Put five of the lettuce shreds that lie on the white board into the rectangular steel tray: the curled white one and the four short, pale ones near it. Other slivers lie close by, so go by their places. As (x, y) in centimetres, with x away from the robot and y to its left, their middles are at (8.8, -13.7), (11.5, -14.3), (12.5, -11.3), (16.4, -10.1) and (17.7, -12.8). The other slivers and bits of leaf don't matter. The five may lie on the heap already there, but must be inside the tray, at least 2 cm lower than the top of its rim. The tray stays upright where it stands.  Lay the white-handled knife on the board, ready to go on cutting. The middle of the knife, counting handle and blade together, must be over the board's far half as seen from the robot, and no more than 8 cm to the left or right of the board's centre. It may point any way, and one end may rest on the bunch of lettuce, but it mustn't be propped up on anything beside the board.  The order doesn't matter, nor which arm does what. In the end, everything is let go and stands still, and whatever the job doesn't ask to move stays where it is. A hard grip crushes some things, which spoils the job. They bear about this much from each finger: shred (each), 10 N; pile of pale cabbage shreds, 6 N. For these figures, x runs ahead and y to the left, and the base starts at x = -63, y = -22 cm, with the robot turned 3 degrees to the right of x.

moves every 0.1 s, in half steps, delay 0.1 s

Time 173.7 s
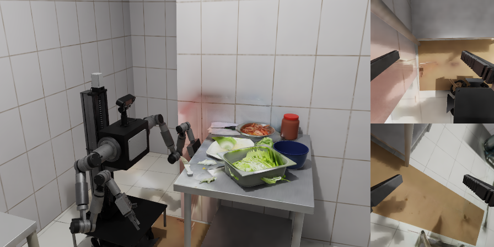C520 R441771602553581474513462408092e376769600 L528779789530594488464499407092e485769813 E500523

R502466499e462462524 L500468500e474460506
R500464500e460460525 L500464500e476456505
R498464501e471460518 L500464500e482458503
R498464501e479462513 L500464500e488460503
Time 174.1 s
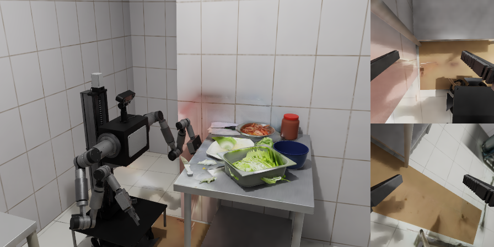C520 R441764602553581474513462408092e377762599 L528772789531594488465499406092e486762814 E500523

R502466499e468464522 L502466499e480460504
R500464500e467460520 L500464500e480458504
R500464500e477460514 L500464500e484460504
R502466499e462462524 L500466500e477460507
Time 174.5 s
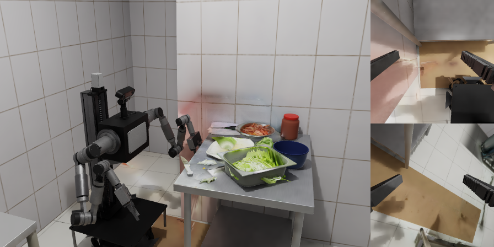C520 R441757602553580474513462408092e379755599 L528765789531594488465499406092e487755813 E500523

R500464500e464460523 L500464500e476458505
R500464500e472460516 L501464502e482460503
R500466500e459464526 L500466500e474460506
R498466501e459460526 L500466500e474456506
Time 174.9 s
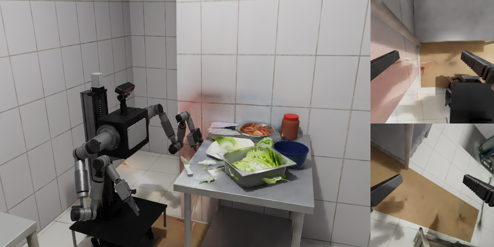C520 R441749602553580474513462409092e379747598 L528757789531594488465499406092e487748813 E500523

R500466500e469460519 L500466500e480458504
R500464500e481462512 L500464500e488460503
R500464500e492462506 L500464500e494462502
R502466499e476464514 L500466500e486462503
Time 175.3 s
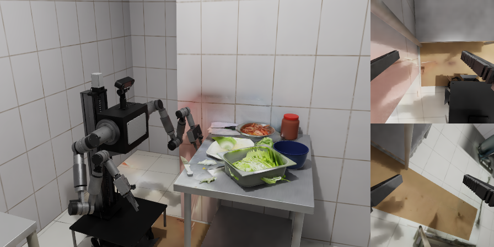C520 R441743602553580474513462408092e377741600 L528751789531594488464499407092e486741813 E500523

R498464501e478462515 L500464500e486460503
R498464501e487462510 L500464500e492462501
R502466499e472464516 L502466499e484462502
R500464500e474460515 L500464500e484458504
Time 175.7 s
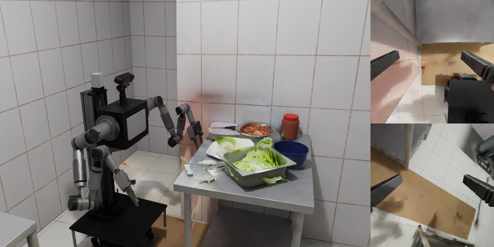C520 R441735602553580474513462409092e378733599 L528743789531594488464500407092e486733813 E500523

R500464500e483462511 L500464500e490460502
R502466499e469464519 L500466500e482462503
R500466500e469460519 L500464500e483458505
R498464501e479462513 L500464500e488460503
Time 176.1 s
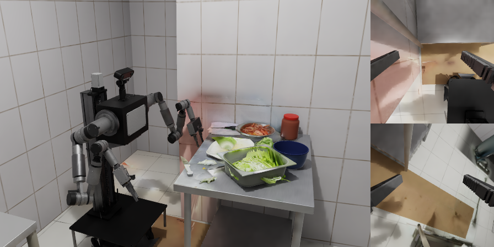C520 R441728602553580474512462408092e378726599 L527736789530594488464499407092e486726813 E500523

R502464499e470462521 L500466500e480460504
R500464500e467460520 L500464500e478458505
R498466501e476462514 L500466500e484460504
R502466499e464464523 L503466501e476460505
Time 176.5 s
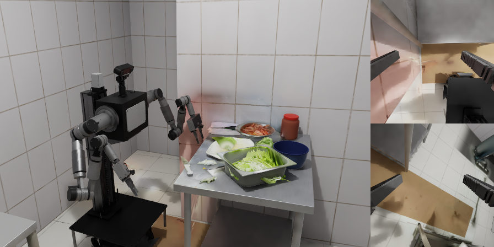C520 R441722602553580474513462408092e379720599 L528730789531594488465499407092e487720813 E500523

R500464500e466460523 L500464500e478456505
R500464500e476460516 L500464500e484458502
R500464500e485462511 L500464500e490460502
R500466500e471462518 L500466500e483460505
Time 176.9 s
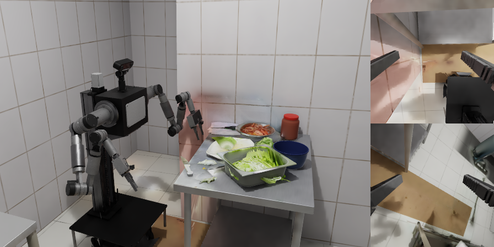C520 R441715602553580474513462408092e378713599 L528723789531594488464500407092e486713813 E500523

R500464500e471460518 L500464500e483458505
R500464500e481462512 L500464500e488460503
R503466501e465464521 L500466500e478460505
R500466500e467460520 L500464500e480458504
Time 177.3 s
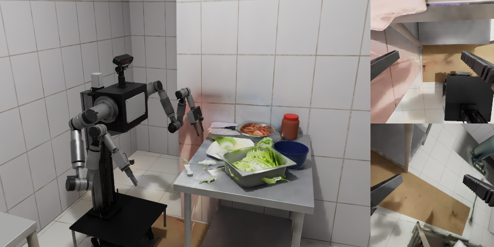C520 R441708601554580474513462408092e379706599 L528716789531594488465499406092e487706813 E500523

R498466501e476462514 L500466500e484460502
R500466500e464462523 L502468499e476460505
R500464500e466460523 L500464500e478456505
R500464500e475460517 L500464500e484458504
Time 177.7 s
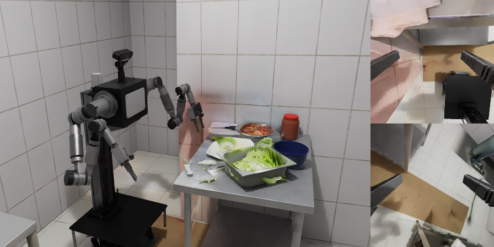C520 R441700601553580474513462409092e378698599 L528708789531594488464500407092e486698813 E500523

R500464500e485462511 L500464500e490460502
R502466499e471464518 L501466502e482460503
R500464500e471460518 L500464500e482458503
R498464501e481462512 L500464500e488460503
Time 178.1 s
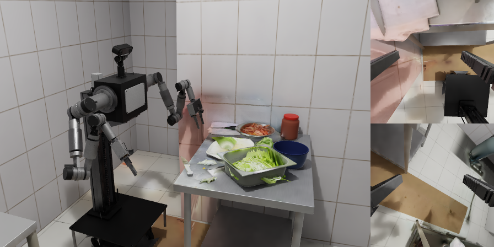C520 R441694602553580474513462408092e377692599 L528702789531594488464499407092e486692814 E500523

R501466502e468464522 L500466500e481460506
R500464500e467460520 L500464500e481458506
R500476500e476472514 L500474500e486470503
R502490499e462488524 L500490500e478484505
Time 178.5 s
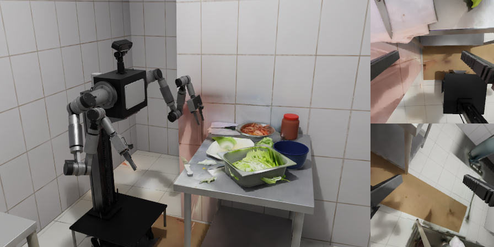C520 R441687602553580474513462408092e379686599 L528695789531594488465499407092e486686813 E500523

R498496501e476492514 L498496501e484492502
Re482496509 Le488496503
Re482498509 Le490496502
Re481498512 Le490496502
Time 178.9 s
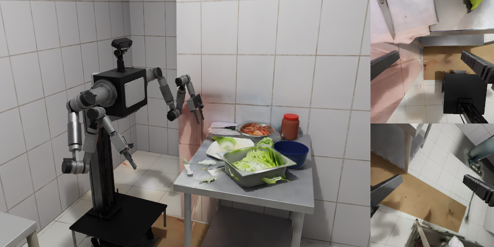C520 R441687602553580474513462409092e377685600 L528694789531594488465500406092e486684813 E500523

Re481498512 Le490496502
Re480498510 Le490496502
Re480498510 Le490496502
Re481498512 Le490496502
B505500495
B510500490
B514500486
B517500484
B518500483
B518500483
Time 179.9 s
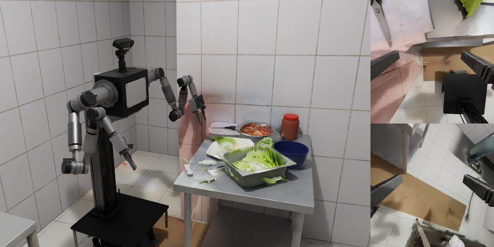C520 R441687599553580472510462408092e377685599 L533694784531594487462500407092e491684809 E500523

B518500483
B518500484
B517500484
B517500484
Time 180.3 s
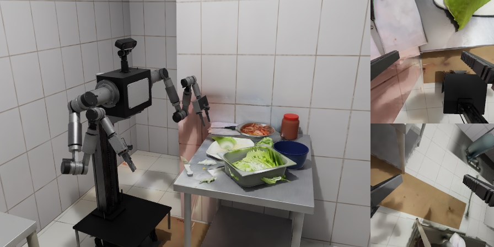C520 R441687596552580471508462408092e376685598 L538694778530594486459500409092e497684805 E500523

B517499483
B518499483
B518499483
B518499483
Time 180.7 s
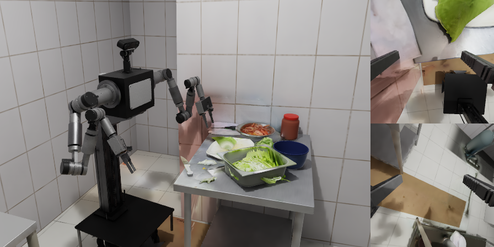C520 R440687592551580469504462408092e376685596 L544694770530594485456500410092e504684799 E500523

B518500484
B517500484
B517500483
B517499483
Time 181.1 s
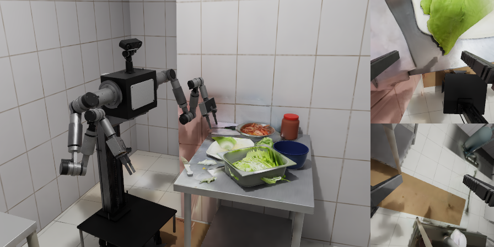C520 R440687588550580467501462408092e376685595 L549694763529594484453500412092e511684793 E500523

B518499483
B518499483
B518500484
B518500484
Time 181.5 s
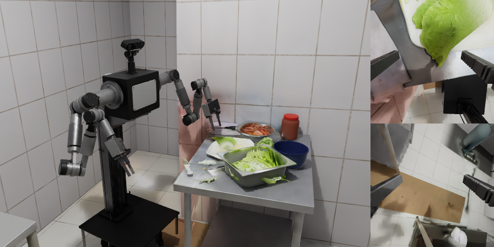C520 R439687585548580466498462408092e375685593 L555694755529594483450500413092e517684787 E500523

B518500484
B518499483
B518499483
B513499488
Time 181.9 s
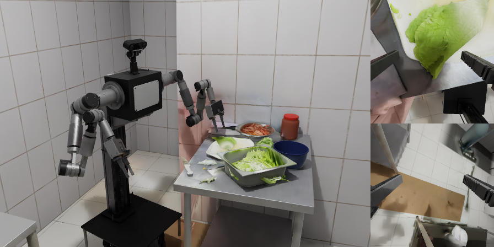C520 R438687582547580464495462408092e375685592 L559694749528594482447500415092e522684782 E500523

B508499493
hold
hold
hold
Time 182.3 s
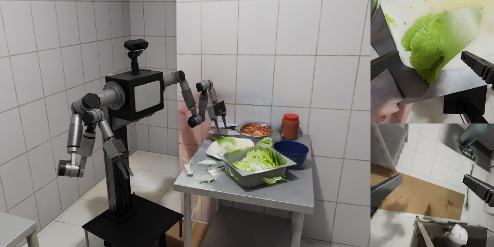C520 R438687580547580463494462408092e374685591 L561694745528594482446500416092e525684778 E500523

hold
L504500485503512501460
L509500470504524499460
L512500453509550499460
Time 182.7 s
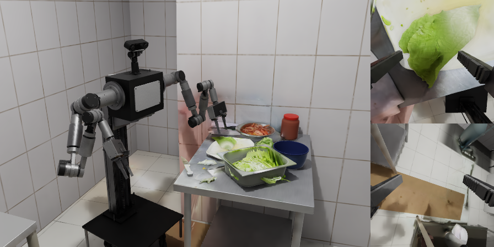C520 R438687580547580463494462408092e374685591 L561695743526595481441500419075e526684778 E500523

L516500441514572500460
L515500444514576500464
L514500449514576500477e555454521
L513500452514574500490e555450516
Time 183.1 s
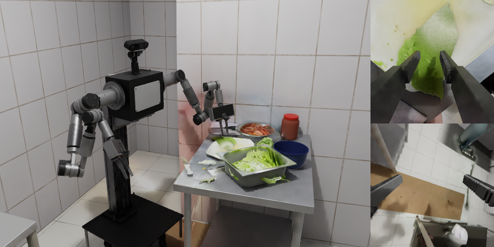C520 R438687580547580463493462408092e374685591 L564695731516597479408507462026e535677779 E500523

L513502455515574497500
L512502453513576498500
L513502455514576500500
L513502455514574500500
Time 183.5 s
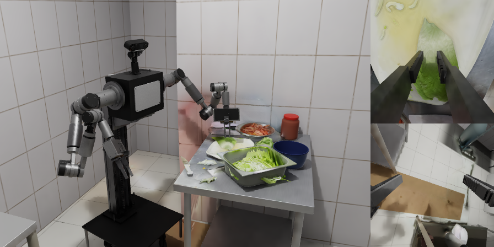C520 R438687580547580463493462408092e374685591 L567696720505599484403509521020e545666779 E500523

L513504452514574500500
L514506447515576497500
L515510444515576497500
L518522434512560499500
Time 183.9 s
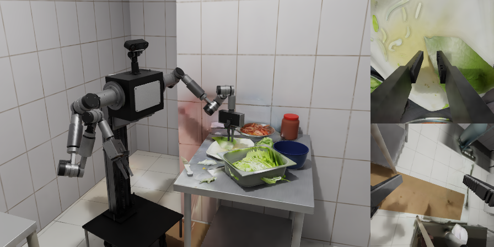C520 R438687580547580463493462408092e374685591 L571699709500600497437503578020e551654769 E500523

L520532426507544500500
L512532453504522499500
L504528478
L502516492
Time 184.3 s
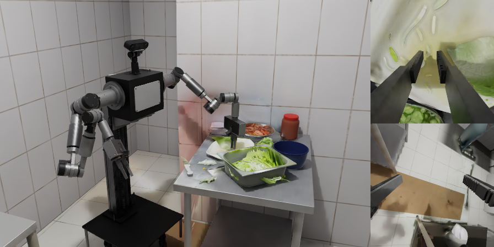C520 R438687580547580463493462408092e374685591 L573705698500600500454500589020e551649760 E500523

hold
hold
hold
L499510498
L501522497498502501500
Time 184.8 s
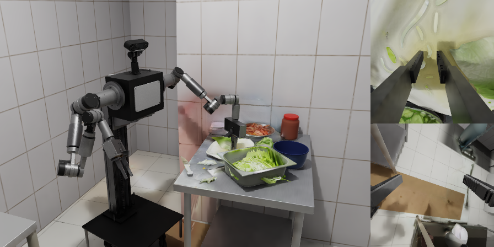C520 R437687580547580463493462408092e374685591 L574707697500600500454500589020e551650759 E500523

L501520497
L500514500
L500508500
L500506500
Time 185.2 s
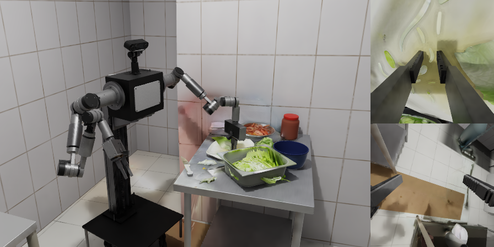C520 R437687580547580463493462408092e374685591 L573710697500600499455500589020e551651760 E500523

L500504500500500500487
L500502500500500500487
L501500502500500500495
hold
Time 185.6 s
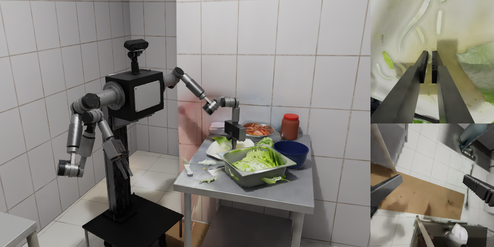C520 R437687580547580463493462408092e374685591 L573711696500600499455500589007e550651760 E500523

hold
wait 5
L499482498
L501464497
L508430480
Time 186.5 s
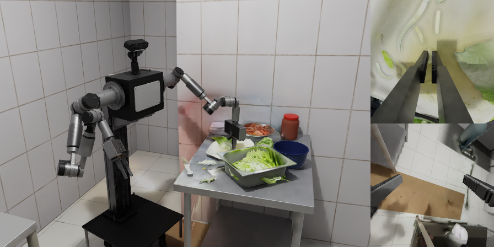C520 R437687580547580463493462408092e374685591 L574709697500600500455500589006e551650759 E500523

L514402464496500498500
L525400437488500489500
L535408416482500484500
L542430399478500481500
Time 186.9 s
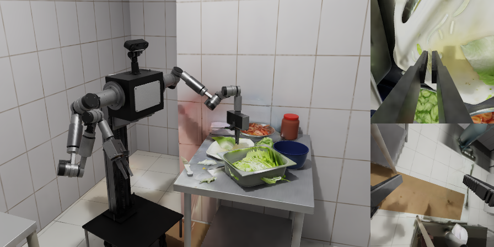C520 R438687580547580463493462408092e374685591 L578690687504600494455507589006e551639752 E500523

L547448388474500479500
L548478382475500481500e468486447
L549502380478500481500e461492439
L536540400484500487500
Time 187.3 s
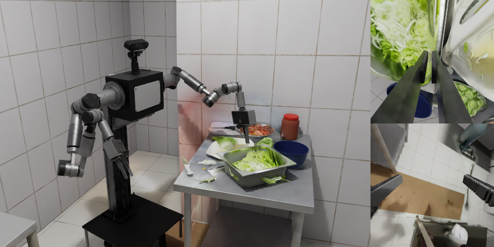C520 R438687580547580463493462408092e374685591 L589682662519595476457530585006e547632742 E500523

L527570423489502491500
L513560459495502496500
L502542489
L499520496
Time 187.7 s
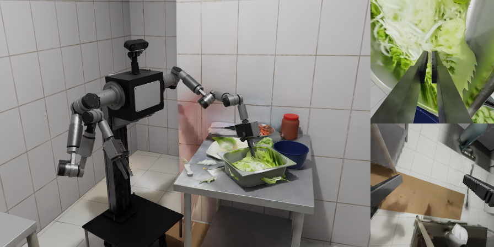C520 R438687580547580463493462408092e374685591 L594694649524592469460538583006e542633734 E500523

hold
hold
hold
L503498501500500500509
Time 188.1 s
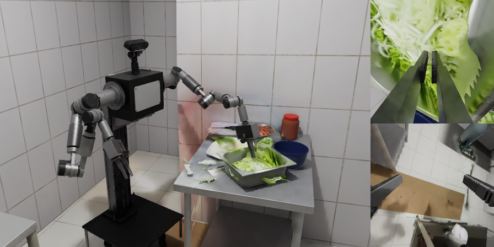C520 R438687580547580463493462408092e374685591 L593695649524592469460538583006e541633734 E500523

L500498500500500500509
L498482501
L498468504502500503500
L481444530509500506500
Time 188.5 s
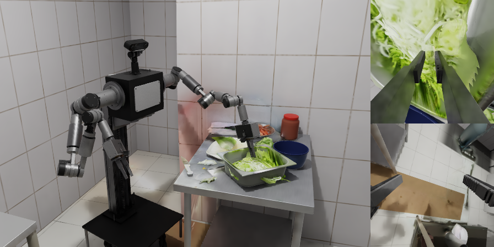C520 R438687580547580463493462408092e374685591 L594692649523593470460537584015e542632735 E500523

L465422555513502508500
L448444579516504513500
L436472602521502517500e511532524
L432504607524502517500e503552522
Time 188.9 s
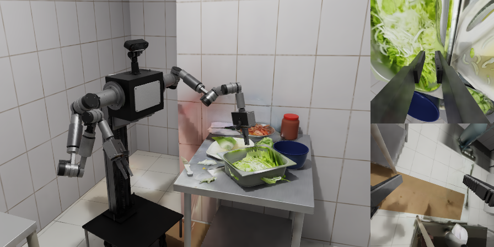C520 R438687580547580463493462408092e374685591 L584681663515597480459525588015e545631738 E500523

L431524605523504516500
L435548600520504515500
L442568596519502514500
L455584572511502509500
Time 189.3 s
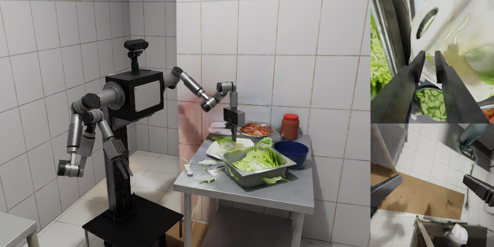C520 R438687580547580463493462408092e374685591 L568689687502600497459504591015e545646745 E500523

L467594551506500505500
L480572528
L492548510
L499522503
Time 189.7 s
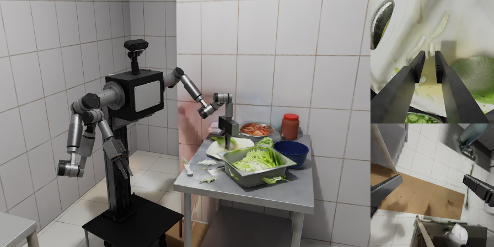C520 R438687580547580463493462408092e374685591 L563704694500600500460500591015e543657752 E500523

L500504500
hold
hold
hold
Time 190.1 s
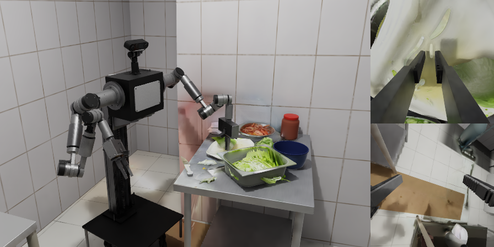C520 R438687580547580463493462408092e374685591 L563706694500600500459500591015e542659753 E500523

hold
L501514502
L503528505501502502500
L502524503
L500514500
L500508500
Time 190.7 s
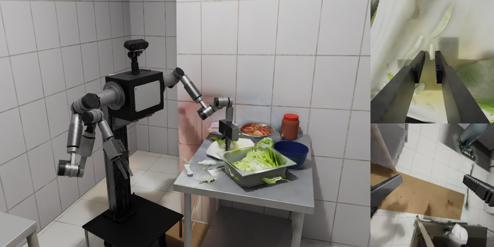C520 R438687580547580463493462408092e374685591 L564710694499600500460500592015e542660754 E500523

L500508500
L500504500500502500491
L500500500500502500491
hold
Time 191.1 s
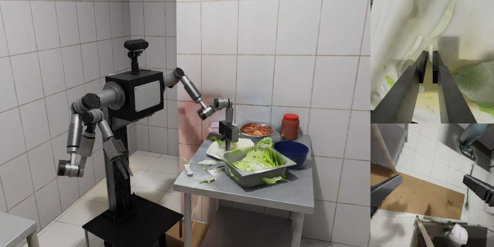C520 R438687580547580463493462408092e374685591 L564711694499600500461500592007e542660754 E500523

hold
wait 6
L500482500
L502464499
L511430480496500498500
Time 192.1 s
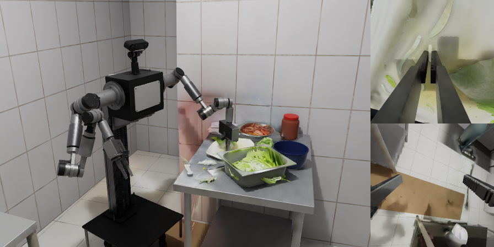C520 R438687580547580463493462408092e374685591 L564709695499600501461499592004e543658753 E500523

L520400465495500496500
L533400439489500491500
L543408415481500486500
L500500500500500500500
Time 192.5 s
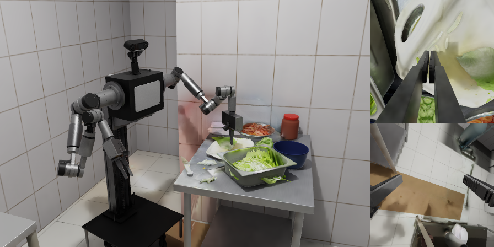C520 R438687580547580463493462408092e374685591 L569690685504600494461507592003e545648747 E500523

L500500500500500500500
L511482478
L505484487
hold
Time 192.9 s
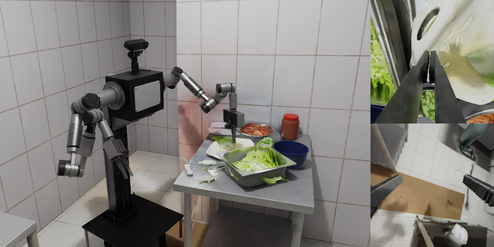C520 R438687580547580463493462408092e374685591 L571687681506599491461510591003e545644745 E500523

hold
hold
L495506511501500502512
L489512520501500502512
L480530538505500504505
